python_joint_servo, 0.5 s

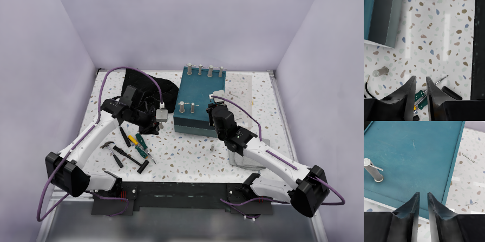R joints 43 63 47 -7 33 6, 307 -138 226, 93 13 -34, 18 -98 12, 13. L joints -26 76 70 -59 39 52, 217 106 201, 3 -71 -70, -100 -4 1, 13. Camera -184 -15 979, 50 2 -87, 2 -100 -1
right.servo_j([0.755, 1.101, 0.814, -0.123, 0.576, 0.103])
right.gripper.move(0.013)
left.servo_j([-0.453, 1.320, 1.224, -1.025, 0.677, 0.913])
left.gripper.move(0.013)

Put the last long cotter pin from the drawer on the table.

right.servo_j([0.301, 1.182, 0.987, -0.323, -0.056, -0.247])
